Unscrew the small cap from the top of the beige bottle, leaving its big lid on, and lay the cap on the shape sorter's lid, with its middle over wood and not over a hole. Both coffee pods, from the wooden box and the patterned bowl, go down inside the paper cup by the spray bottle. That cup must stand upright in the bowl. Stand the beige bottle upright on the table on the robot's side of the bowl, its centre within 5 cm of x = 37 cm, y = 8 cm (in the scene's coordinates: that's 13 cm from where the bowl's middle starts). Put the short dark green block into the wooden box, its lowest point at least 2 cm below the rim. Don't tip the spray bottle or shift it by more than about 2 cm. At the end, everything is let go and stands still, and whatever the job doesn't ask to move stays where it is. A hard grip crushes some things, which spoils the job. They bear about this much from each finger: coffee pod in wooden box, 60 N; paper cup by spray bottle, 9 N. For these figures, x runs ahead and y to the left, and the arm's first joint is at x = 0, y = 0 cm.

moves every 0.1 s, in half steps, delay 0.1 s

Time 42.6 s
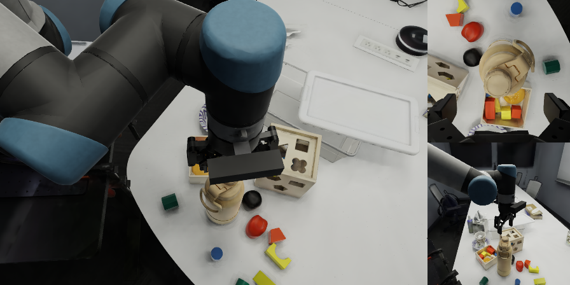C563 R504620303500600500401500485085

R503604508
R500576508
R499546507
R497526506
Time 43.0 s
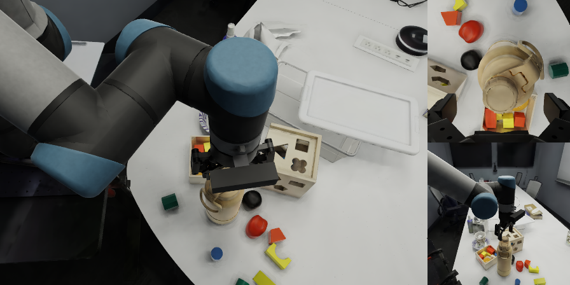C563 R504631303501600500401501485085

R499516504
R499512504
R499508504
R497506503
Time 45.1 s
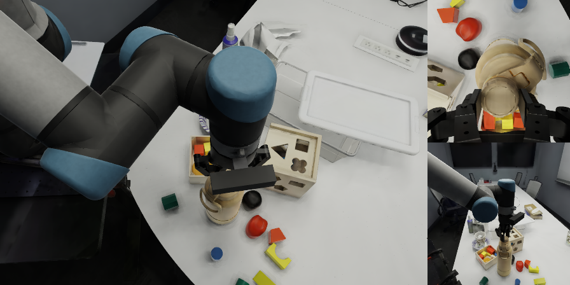C563 R504634304500600501401500485036

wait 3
R501476499
R504422498
R501370499
R500356500
R499382501
R499420501
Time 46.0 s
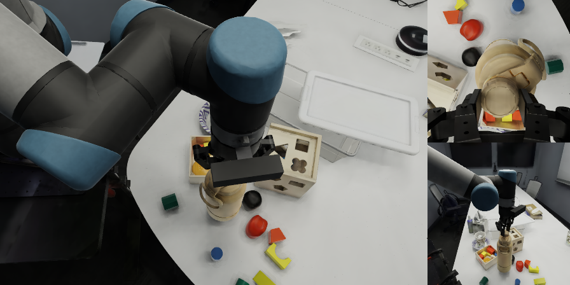C563 R504622304499600501401500485036

R499454501
R500476500
R500490500
hold
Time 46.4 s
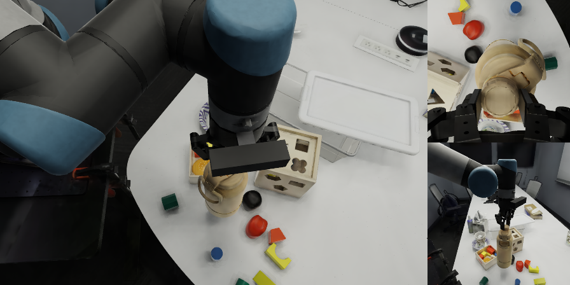C563 R504614304500600501401500485036

R500504500
R500508500
R500508500
R500508500
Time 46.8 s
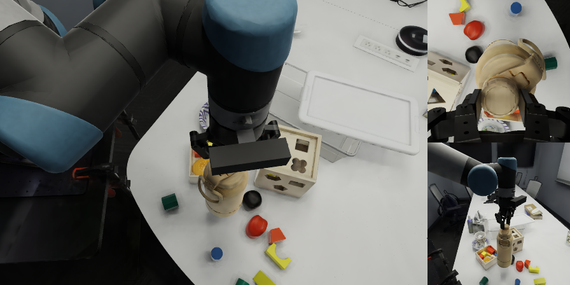C563 R504613304500600501401500485036

R500508500
R500506500
R500504500
hold
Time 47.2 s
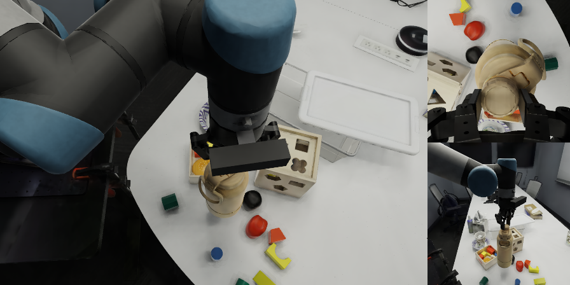C563 R504614304500600500401500485036

hold
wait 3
R493498534
R470494623
R426492732
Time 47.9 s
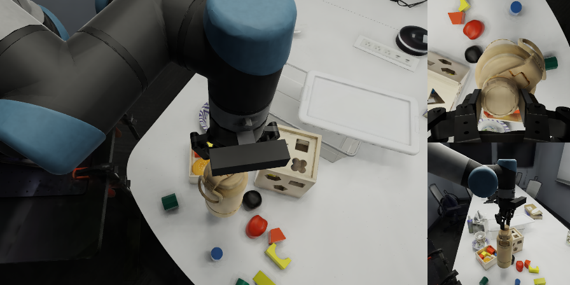C563 R504614305500600501401500485036

R430492716
R381498780
R400500713
R356508743
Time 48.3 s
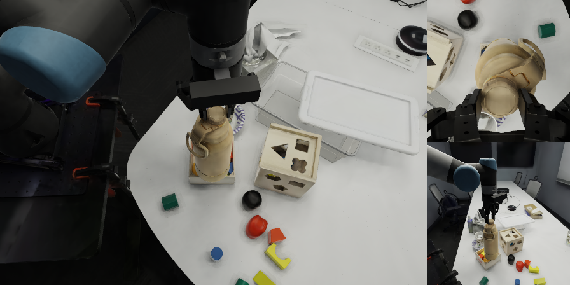C563 R496614332499600501401499485036

R383508681
R358514688
R370516655
R399512611
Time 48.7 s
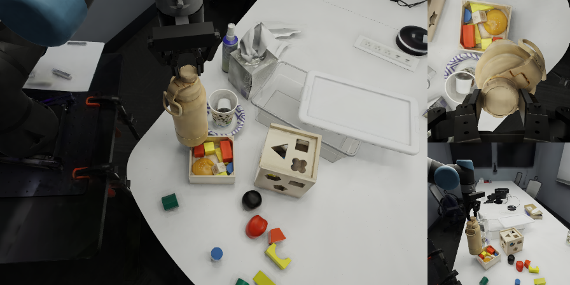C563 R480615357499600501401499485036

R432508570
R462504538
R481502518
R492500509
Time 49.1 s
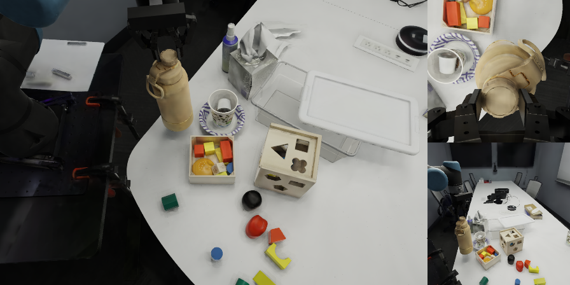C563 R471616367499600501401499485036

R497500503
hold
hold
R503498497
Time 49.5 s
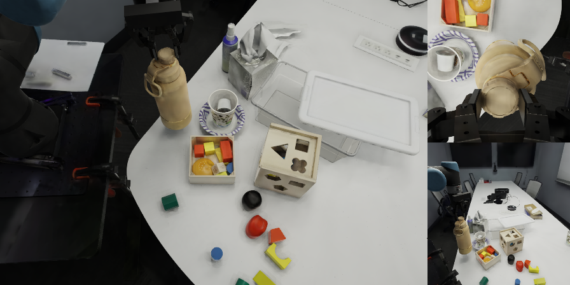C563 R470616368500600501401500485036

R503498497
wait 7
R503526500
R504576501
R501624501
R497634500
R494608500
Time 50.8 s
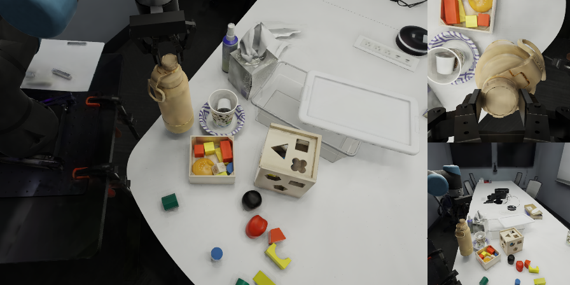C563 R471623368500600501401500485036

R493572502
R493542502
R496522502
R496512502
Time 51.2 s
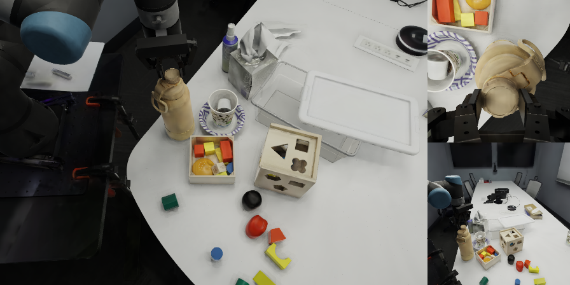C563 R470633368500600501401500485036

R497506500
R496506502
R494506500
R493506502
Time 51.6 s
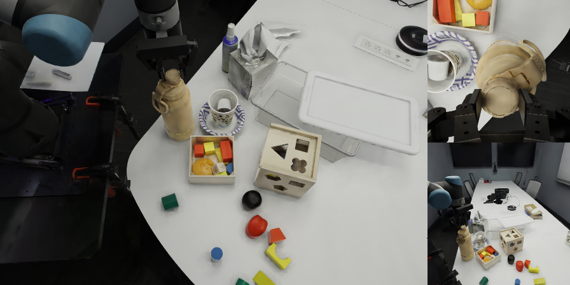C563 R471633368501600501401501485036

R493506502
R493506502
R493506502
R492506500
R492506500
R492506500
R492506500499452501490
R492506500499404501490
R492506500499360501490
R492506500499330501490
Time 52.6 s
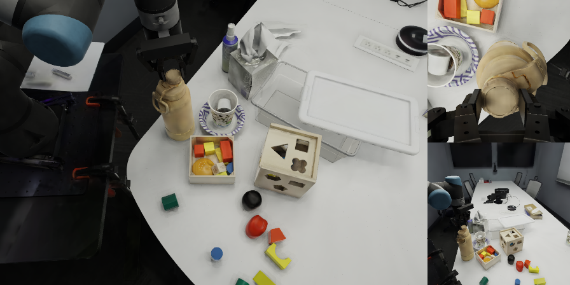C563 R471633368501600500405501470036

R492506500497314503490
R492506500497306503490
R492502500497342503490
R492500500499378501490
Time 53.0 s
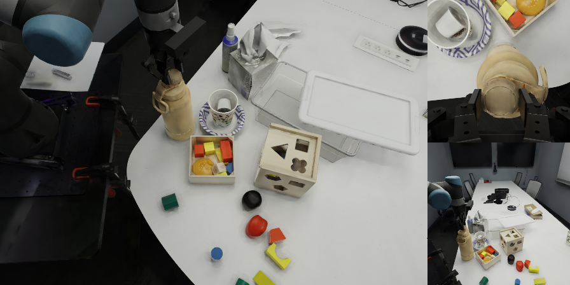C563 R471633368501600500445501416036

R492496500500412503490
R493492499500442503490
R494480500500466503490
R497470500499480501490
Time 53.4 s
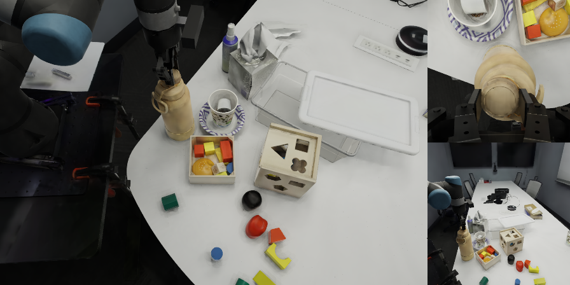C563 R470633368500600500485500401036

R497462500500490500490
R497456500
R497454500
R499452501
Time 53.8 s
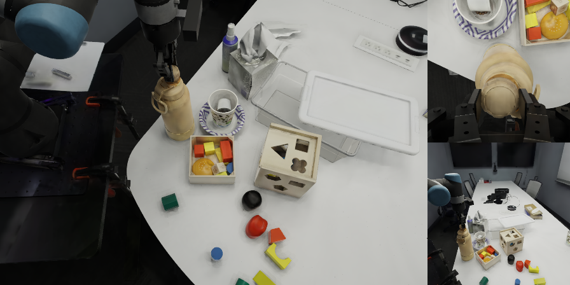C563 R470629368500600500491500400036

R500462500
R500474500
R500484500
R500490500
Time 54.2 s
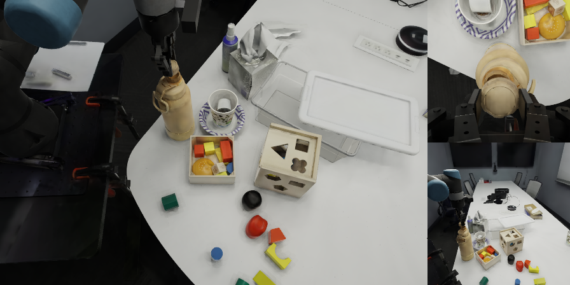C563 R470625368500600500491500400036

R499494501
R499496501
hold
hold
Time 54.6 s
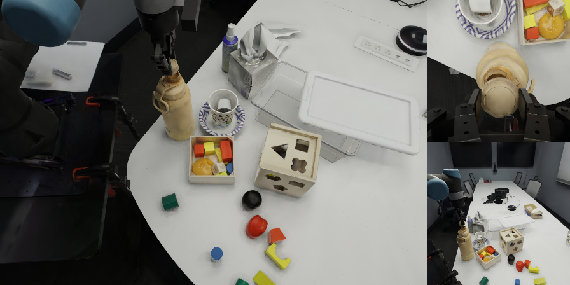C563 R470624368500600500492500400036

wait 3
R503500500
R511502497500494500490
R524502492500488500490
R539504484500478500490
R557506477500470500490
R572510469500462500490
